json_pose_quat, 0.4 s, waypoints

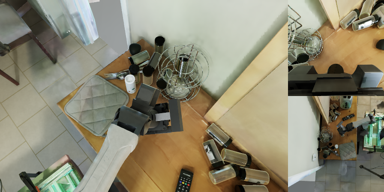R 318 127 74, 52 -12 -84, -56 -79 -24, 40. Camera 171 -14 732, 26 32 -91, 77 -64 -1
{"arm": {"position": [0.318, 0.127, 0.074], "rotation": [0.034, -0.905, 0.319, -0.278], "gripper": 0.040}}

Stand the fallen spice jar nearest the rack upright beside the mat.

{"arm": {"position": [0.322, 0.126, 0.072], "rotation": [-0.037, -0.857, 0.249, -0.449], "gripper": 0.000}}
